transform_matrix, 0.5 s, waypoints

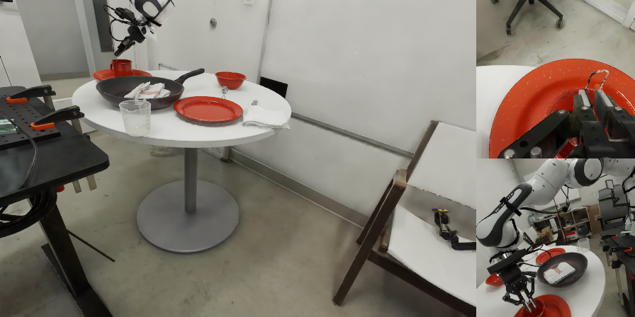R 577 402 115, -51 51 -70, 71 71 0, 13. Camera 15 -763 336, 69 50 -52, 64 -76 11
matrix: -0.490 0.707 -0.509 0.577 0.495 0.707 0.505 0.402 0.717 -0.004 -0.697 0.115; gripper: 0.013

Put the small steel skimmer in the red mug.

matrix: -0.491 0.708 -0.508 0.579 0.492 0.706 0.509 0.404 0.719 0.001 -0.695 0.116; gripper: 0.000
